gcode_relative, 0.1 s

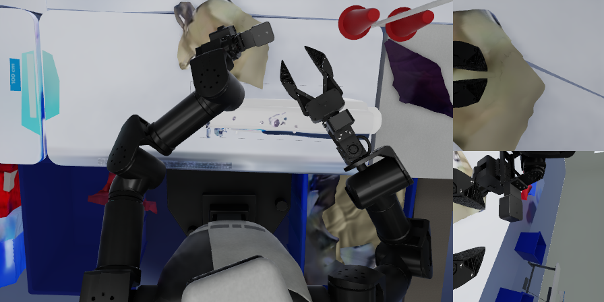R 493 -150 294, 83 46 -32, 51 -85 9, 56. L 558 -15 86, 24 -20 -95, -92 -35 -16, 9. Camera 446 9 1176, -20 0 -98, 0 -100 0

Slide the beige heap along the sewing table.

T1 G91 G1 X0.0 Y0.0 Z0.0 A0.0 B0.0 C0.0 S55.3
T2 G91 G1 X0.0 Y0.0 Z0.0 A0.0 B0.0 C0.0 S0.0
